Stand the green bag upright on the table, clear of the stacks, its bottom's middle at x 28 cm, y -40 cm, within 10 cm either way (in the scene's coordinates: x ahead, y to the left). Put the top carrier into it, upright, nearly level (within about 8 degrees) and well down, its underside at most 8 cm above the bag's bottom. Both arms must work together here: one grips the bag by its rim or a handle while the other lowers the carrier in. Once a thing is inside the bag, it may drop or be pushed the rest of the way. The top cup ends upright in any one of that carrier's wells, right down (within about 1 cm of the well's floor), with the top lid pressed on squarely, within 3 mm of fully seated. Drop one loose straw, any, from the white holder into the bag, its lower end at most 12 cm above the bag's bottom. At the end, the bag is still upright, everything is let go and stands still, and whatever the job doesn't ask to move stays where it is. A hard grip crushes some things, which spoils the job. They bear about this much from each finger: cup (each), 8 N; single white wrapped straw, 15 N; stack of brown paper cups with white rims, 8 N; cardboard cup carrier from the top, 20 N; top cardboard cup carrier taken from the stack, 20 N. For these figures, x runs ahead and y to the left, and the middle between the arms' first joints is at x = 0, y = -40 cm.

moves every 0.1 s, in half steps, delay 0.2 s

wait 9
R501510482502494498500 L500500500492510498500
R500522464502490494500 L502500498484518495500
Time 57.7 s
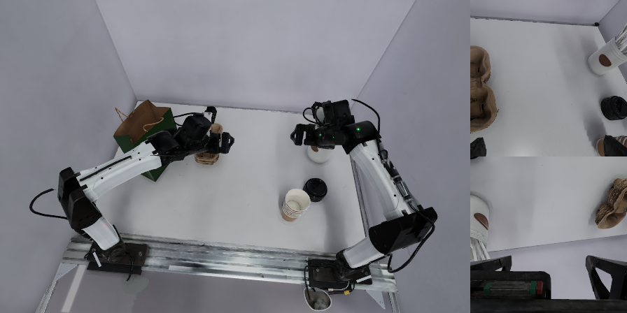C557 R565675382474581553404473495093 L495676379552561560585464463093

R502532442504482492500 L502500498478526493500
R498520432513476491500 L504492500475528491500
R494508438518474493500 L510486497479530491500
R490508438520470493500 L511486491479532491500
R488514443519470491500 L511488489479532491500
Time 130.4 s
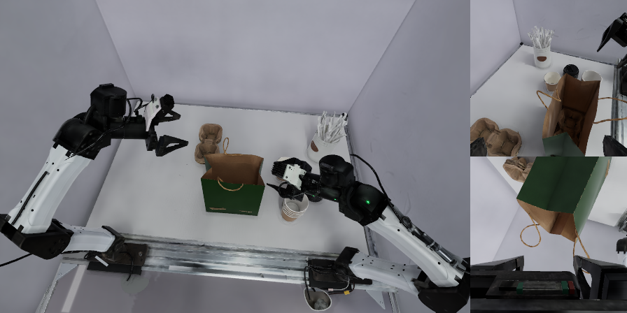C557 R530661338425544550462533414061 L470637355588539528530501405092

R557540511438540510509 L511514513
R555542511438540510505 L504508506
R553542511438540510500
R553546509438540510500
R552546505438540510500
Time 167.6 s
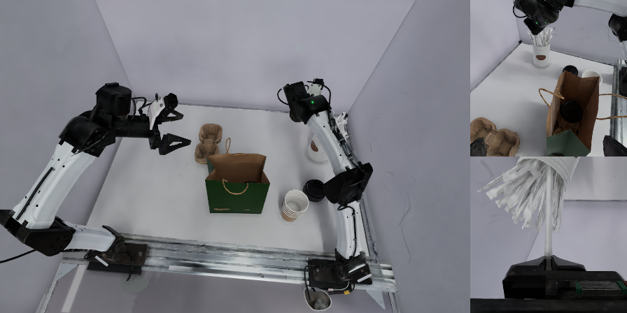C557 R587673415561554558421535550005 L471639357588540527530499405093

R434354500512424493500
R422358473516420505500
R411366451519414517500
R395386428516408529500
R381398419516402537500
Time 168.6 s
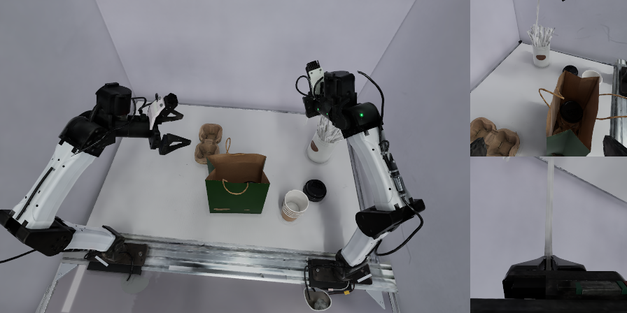C557 R562640399487552585406522473005 L471639357588540527530499405093

R416436379515394547500
R428438368517392547500
R437446358517390547500
R445454351517390547500
R451456347519388549500
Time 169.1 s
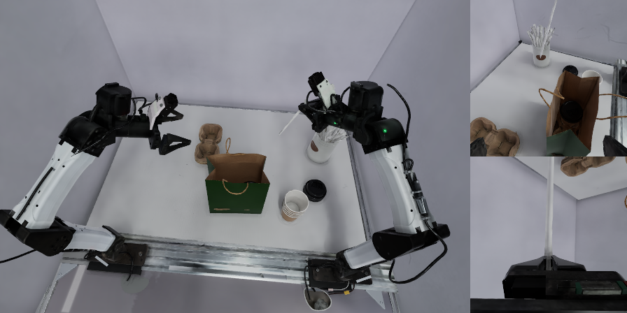C557 R551636381437542565429501430005 L471639357588540527530499405093

R437464356517392541500
R426472364516398533500
R386496399511416509500
R351526429505430488500
R337568460498450472500
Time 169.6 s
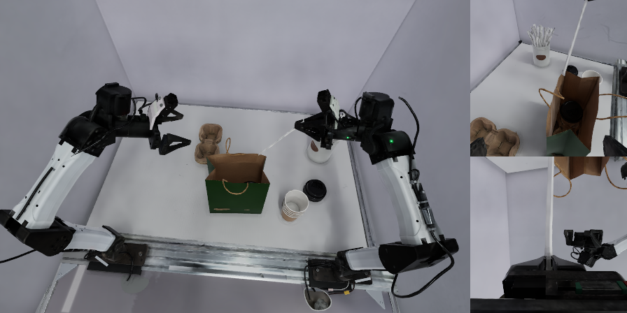C557 R542632360407524527471494404005 L471639357588540527530499405093

R349598481496468462500
R389626489495486458500
R415626493500494462500
R442618496502496474500
R456616497501496486500
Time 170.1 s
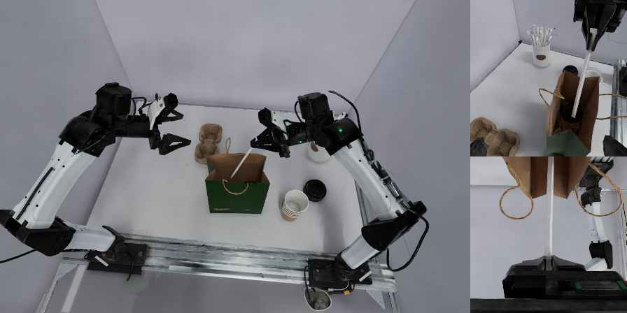C557 R511648353409542501497495400005 L471639357588540527530499405093

R466598500502496496500
R470570502504494504500
R476522499509494511500
R480490497509492513500
R484480493505490514500
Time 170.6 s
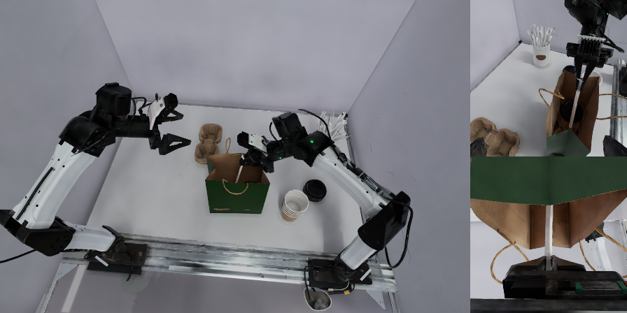C557 R505672353417556501494494400005 L471639357588540527530499405093

R485476487503490514500
R487478485501490512500
R487478485501490512500
R489482483499490510500
R491484483499490510500
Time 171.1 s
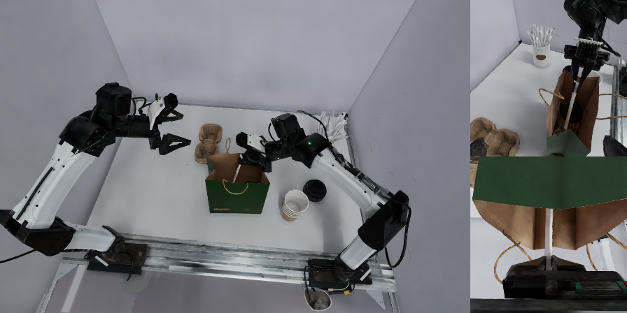C557 R504672354416555504494497400005 L471639357588540527530499405093

R495488484496492508500
R499492488498494504500
R502496492
R502498496
R504498498
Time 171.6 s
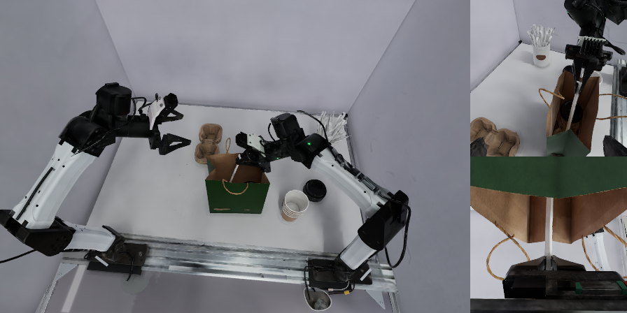C557 R503670352414551500498497400005 L471639357588540527530499405093

R504500498
hold
hold
R502504500
R502506500
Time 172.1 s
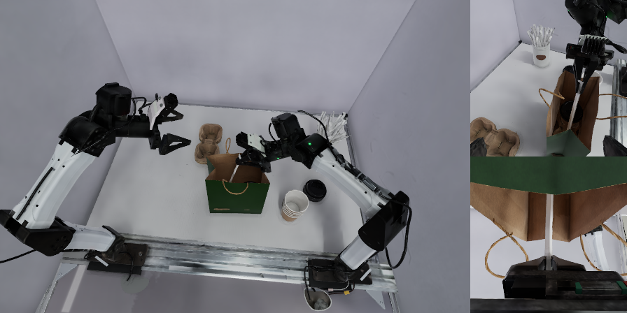C557 R503669352413550500499497400005 L471639357588540527530499405093

R502506500
R502504502
R500504502
hold
hold
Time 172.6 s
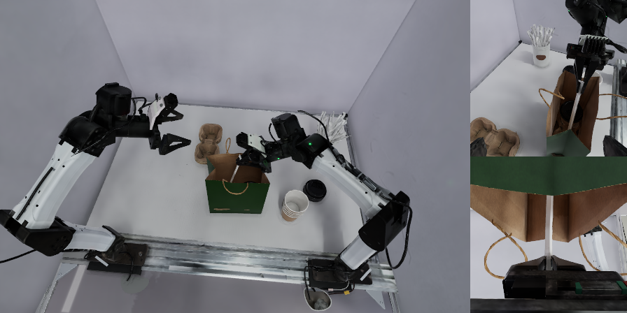C557 R503670352414551499499496400005 L471639357588540527530499405093

hold
R500502504500502500527
R500502504500502500527
R500502504500502500518
hold
